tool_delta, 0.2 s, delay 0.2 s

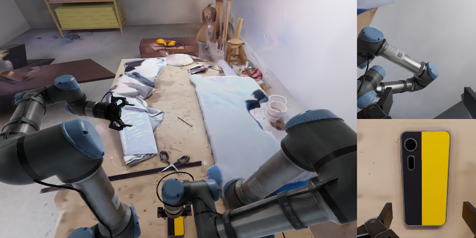R -30 868 221, 0 100 0, 100 0 5, 87. L -209 515 529, 97 0 -23, 15 -77 63, 87. Camera 936, -1 71 70, 100 2 0

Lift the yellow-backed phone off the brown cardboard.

R501500553500500500501 L500500500500500500501
